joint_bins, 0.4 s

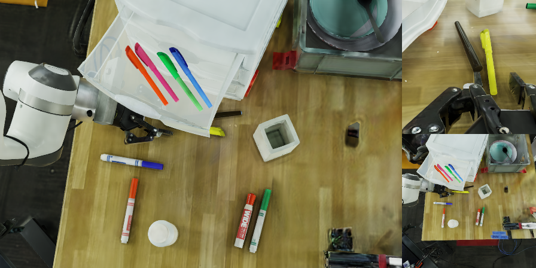R joints 21 51 -1 -107 -93 121 -27, 639 35 15, 53 -73 -44, -81 -59 0, 34. Camera 513 -197 955, 17 17 -97, 71 -70 0

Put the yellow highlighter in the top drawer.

128 129 127 130 128 128 127 1
